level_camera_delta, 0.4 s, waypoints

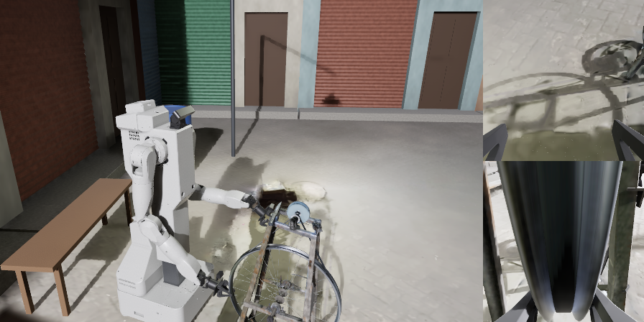R -57 1436 1715, 91 15 -39, -40 -1 -92, 41. L 211 1191 2090, 76 61 -21, -40 19 -90, 89. Base. Camera 1840, 0 34 94, 100 0 0

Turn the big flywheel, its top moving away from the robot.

R498490502502501506498 L500500500500500500500 B500500500
